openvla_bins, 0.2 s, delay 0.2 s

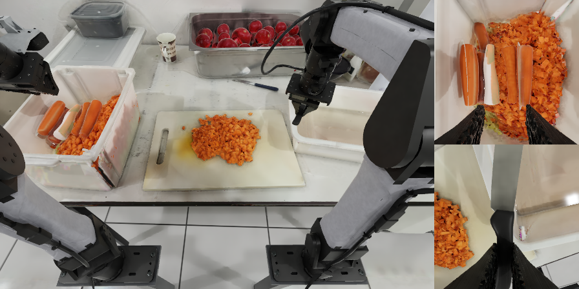R 226 -90 582, 6 52 85, 90 34 -27, 15. L -390 -124 489, 0 24 97, 100 3 -1, 42. Camera 562, 1 -61 -79

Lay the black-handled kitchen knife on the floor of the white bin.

150 125 134 129 129 128 0 128 128 128 128 128 128 114
